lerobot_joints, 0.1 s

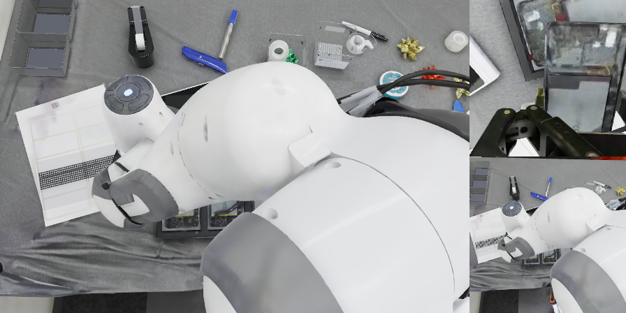R joints 16 25 17 -133 -13 158 -33, 423 310 74, 0 4 -100, -97 25 1, 76. Camera 154 182 899, 35 -7 -93, -1 -100 7
{"j1.pos": 16.5, "j2.pos": 25.4, "j3.pos": 17.1, "j4.pos": -132.8, "j5.pos": -13.5, "j6.pos": 158.0, "j7.pos": -32.8, "grip.pos": 86}

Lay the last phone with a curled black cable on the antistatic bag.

{"j1.pos": 20.8, "j2.pos": 28.8, "j3.pos": 17.0, "j4.pos": -125.0, "j5.pos": -17.1, "j6.pos": 151.7, "j7.pos": -34.3, "grip.pos": 41}
